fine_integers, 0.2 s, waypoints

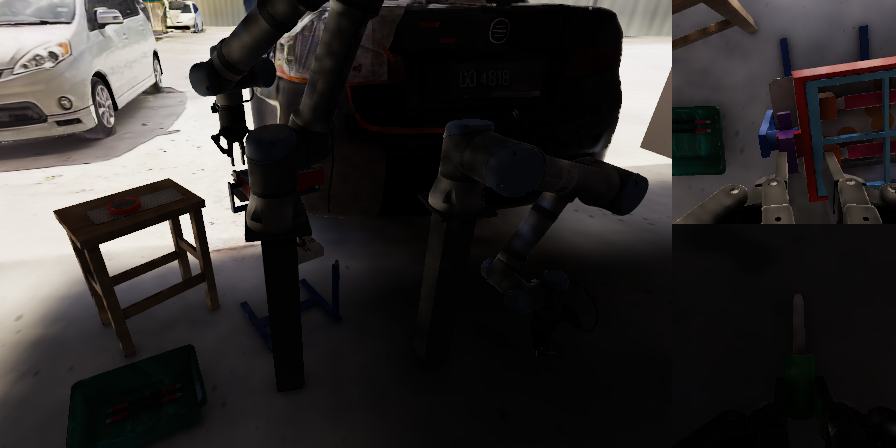R -93 -605 58, -2 -9 -100, -98 20 0, 20. L 274 344 681, 0 0 -100, 26 -97 0, 26. Camera -888 276 1096, 85 -18 -49, -20 -98 0
-9303,-60475,5848,19417,-23768,878,1977,27370,34407,68100,-31154,-4047,-30,2609

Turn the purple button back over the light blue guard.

-9293,-60398,5770,19416,-23777,850,3,26751,35253,68103,-30877,-6110,7,2596
